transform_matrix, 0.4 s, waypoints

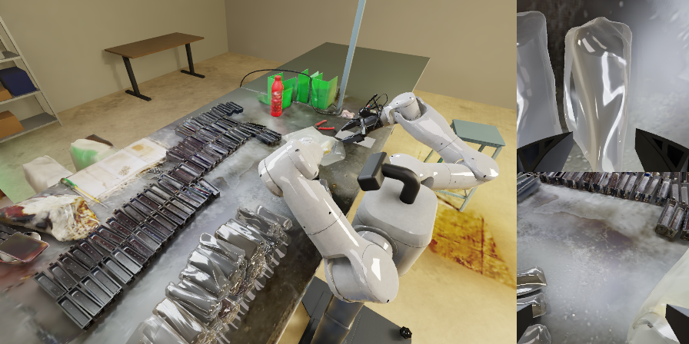R 254 -422 231, 76 28 -59, 36 -93 1, 89. L 342 -182 62, 19 -29 -94, 82 57 -1, 53. Camera 30 562 819, 44 -62 -65, -82 -57 0
right matrix: 0.549 0.356 0.756 0.254 0.213 -0.935 0.284 -0.422 0.808 0.005 -0.589 0.231; gripper: 0.089
left matrix: -0.540 0.819 0.194 0.342 0.768 0.573 -0.286 -0.182 -0.346 -0.006 -0.938 0.062; gripper: 0.053

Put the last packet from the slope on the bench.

left matrix: -0.539 0.819 0.195 0.342 0.768 0.573 -0.287 -0.182 -0.347 -0.005 -0.938 0.076
